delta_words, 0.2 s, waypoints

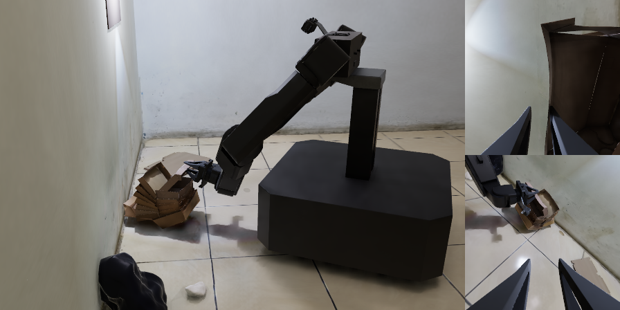R 131 555 1948, -82 42 -40, -57 -47 68, 35. L -177 671 1717, -92 -24 31, -26 97 0, 23. Camera 903, 0 34 94, 100 0 0

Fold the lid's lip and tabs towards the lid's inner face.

R right 0 tipaway 0 open 1 L right 3 down 3 away 1 tipaway 0 open 1
